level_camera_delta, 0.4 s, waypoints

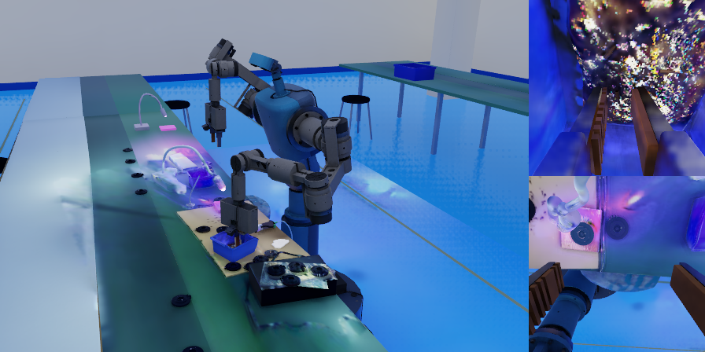R -197 562 1949, -1 100 -1, -42 1 91, 64. L -84 795 1501, 0 100 0, -77 0 64, 14. Base. Head 0 66. Camera 827, 0 34 94, 100 0 0

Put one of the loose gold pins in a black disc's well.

R500500500500500500499 L500508500500500500499 B500500500 E500500
